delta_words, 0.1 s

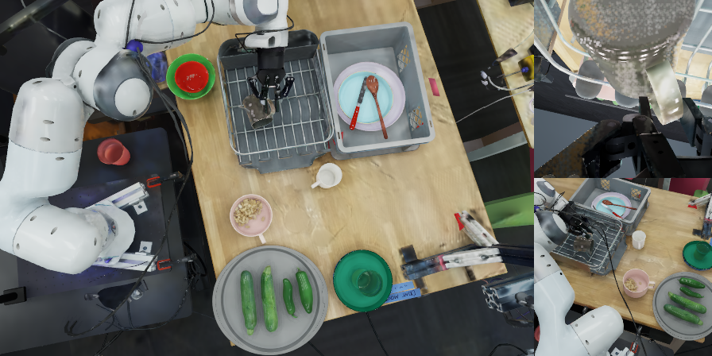R 14 948 357, 1 58 -82, 96 22 16, 29. Camera 1114, 0 99 16, 100 0 0

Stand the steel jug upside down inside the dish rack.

R left 2 up 1 tipaway 0 open 1
